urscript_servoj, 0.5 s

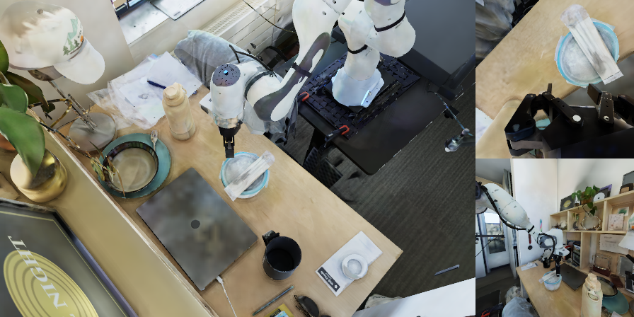R joints 8 13 -16 -121 6 136 25, 577 -70 164, 3 2 -100, 61 79 4, 68. Camera 930 389 1219, -29 -34 -89, -75 67 -1
servoj([0.1421, 0.2293, -0.2779, -2.1140, 0.1063, 2.3687, 0.4351])
rq_move(50)

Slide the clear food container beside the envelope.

servoj([0.1426, 0.4543, -0.3321, -1.9312, 0.1907, 2.3589, 0.8187])
